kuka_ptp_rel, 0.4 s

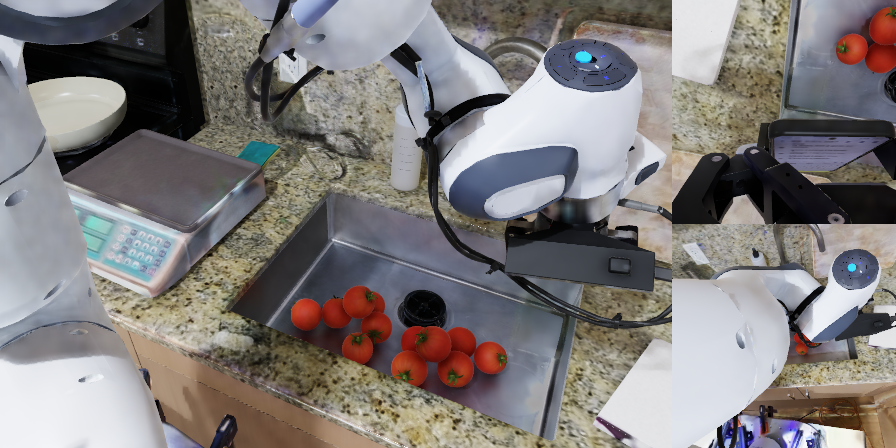R joints -21 0 -9 -139 20 160 -59, 498 -290 332, 38 -10 -92, -17 97 -18, 74. Camera -92 -307 825, 66 41 -63, 53 -85 0

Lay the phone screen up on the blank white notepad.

PTP_REL {A1 -7.95, A2 8.37, A3 0.41, A4 8.14, A5 41.53, A6 -1.22, A7 -29.94}
GRIP(33.5)
